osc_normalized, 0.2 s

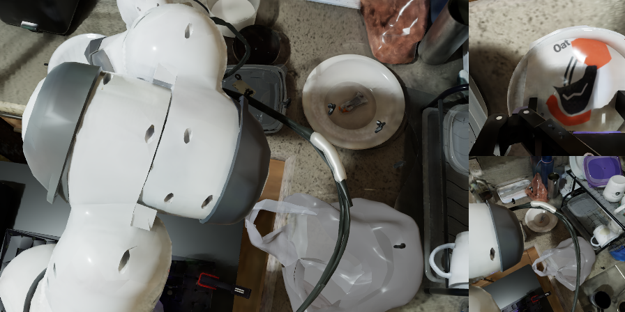R 518 4 60, 0 0 -100, 26 97 0, 82. Camera 66 -196 1036, 28 3 -96, 12 -99 0

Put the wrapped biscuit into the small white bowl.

[0.004, 0.002, -0.023, 0.000, 0.000, 0.000, -0.87]
